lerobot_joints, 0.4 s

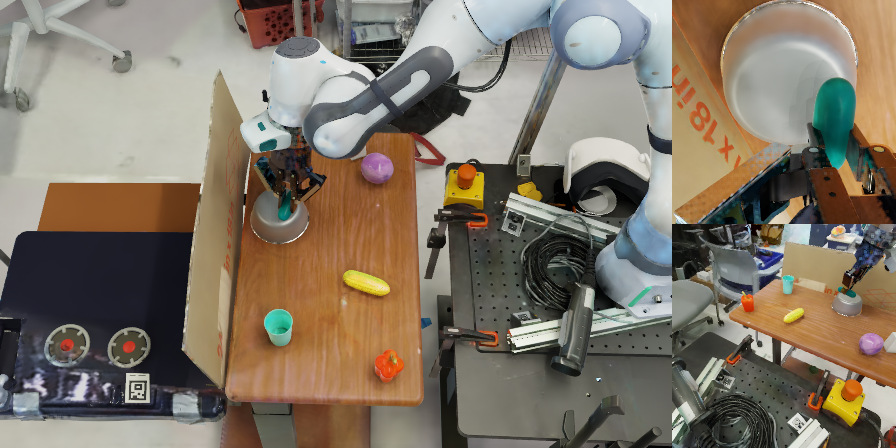R joints -35 36 29 -103 -4 137 -82, 666 -57 86, 7 23 -97, -96 28 -1, 20. Camera 517 695 1250, 4 -52 -85, -100 -8 0
{"j1.pos": -34.5, "j2.pos": 36.0, "j3.pos": 28.7, "j4.pos": -102.8, "j5.pos": -3.9, "j6.pos": 137.3, "j7.pos": -82.4, "grip.pos": 23}

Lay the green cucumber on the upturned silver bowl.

{"j1.pos": -34.1, "j2.pos": 38.7, "j3.pos": 29.0, "j4.pos": -99.3, "j5.pos": -4.3, "j6.pos": 135.1, "j7.pos": -83.2, "grip.pos": 0}
